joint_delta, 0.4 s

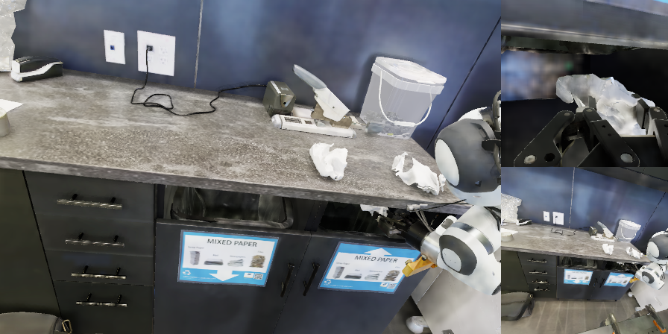R joints -9 81 -31 -89 148 98 -149, 665 -292 -124, 94 24 -24, -25 97 -1, 45. Camera 28 367 451, 81 -25 -53, -18 -97 18

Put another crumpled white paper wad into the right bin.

R499494504496495507487543
